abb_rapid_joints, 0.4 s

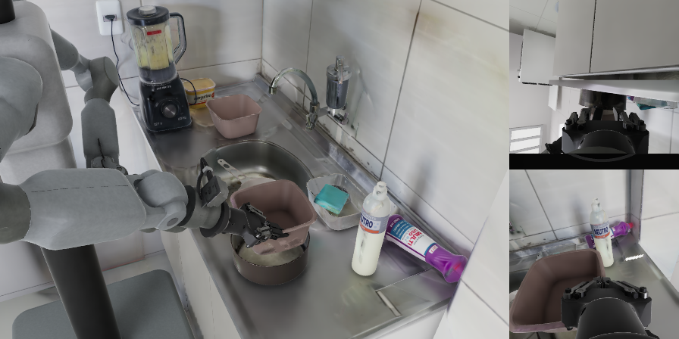R joints 7 -17 -72 128 99 2 23, 444 -411 160, 82 0 -58, -11 -98 -16, 4. L joints 24 -58 84 -100 148 27 43, 301 -148 46, 60 -79 -10, 79 61 -9, 47. Camera 112 -1018 838, 32 74 -59, 92 -40 0
T_ROB_R: MoveAbsJ [6.8,-17.1,-71.8,128.0,98.5,2.3,23.0], vmax, fine, tool0;
T_ROB_R: g_MoveTo 3.9;
T_ROB_L: MoveAbsJ [23.6,-58.5,84.2,-100.5,148.5,27.0,43.0], vmax, fine, tool0;
T_ROB_L: g_MoveTo 46.7;

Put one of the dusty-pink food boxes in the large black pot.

T_ROB_R: MoveAbsJ [4.5,-12.3,-76.0,126.1,95.6,8.0,25.7], vmax, fine, tool0;
T_ROB_R: g_MoveTo 0.0;
T_ROB_L: g_MoveTo 47.6;
